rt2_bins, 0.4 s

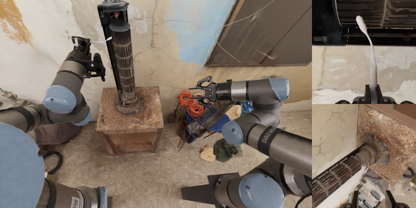R 408 -211 801, 42 69 -59, -76 -9 -65, 40. L 584 235 942, 100 -7 -5, -5 0 -100, 9. Camera 40 34 1303, 53 -12 -84, -10 -99 7

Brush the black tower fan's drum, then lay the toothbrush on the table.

0 128 128 128 128 128 128 140 124 117 131 128 128 128 254
